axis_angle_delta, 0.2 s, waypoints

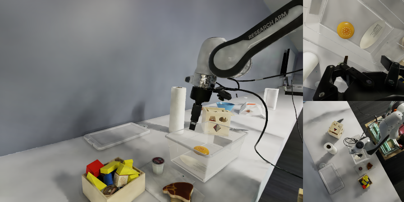R 451 66 145, 15 6 -99, -47 88 -2, 87. Camera 135 594 359, 72 -67 -19, -67 -74 3

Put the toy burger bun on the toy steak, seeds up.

position: -1.1 -4.1 -1.1; rotation: -0.13 0.35 -0.93 7.2; gripper: 8.7
